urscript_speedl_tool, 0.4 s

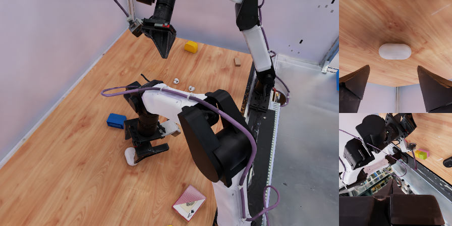R -19 427 558, -25 59 -77, 35 79 50, 0. L -113 642 350, -16 98 -6, 39 1 -92, 88. Camera 700, 0 79 61, 100 0 0

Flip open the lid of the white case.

speedl(in_tool([0.000, 0.000, 0.000, 0.00, 0.00, 0.00]), a=5) # right
rq_move(255) # right
speedl(in_tool([0.000, 0.000, 0.014, 0.00, 0.00, 0.00]), a=5) # left
rq_move(7) # left
